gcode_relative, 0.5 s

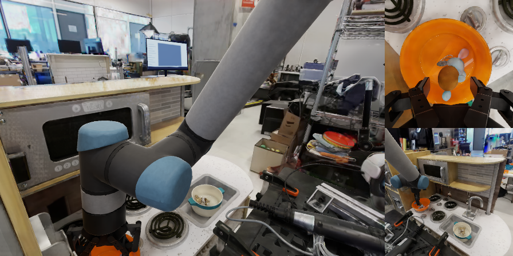R 534 306 156, 1 10 -99, -60 -80 -9, 62. Camera 234 393 572, 61 -70 -37, -74 -67 5

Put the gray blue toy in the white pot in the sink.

G91 G1 X-0.2 Y0.6 Z-7.3 A0.0 B0.0 C0.0 S62.1
